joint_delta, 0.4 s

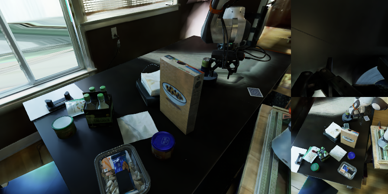R joints 0 30 -40 -135 37 154 8, 341 -360 95, -3 -4 -100, 98 22 -4, 78. Camera 193 510 545, 50 -64 -59, -80 -60 -4

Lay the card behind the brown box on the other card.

R320461511465510506233501
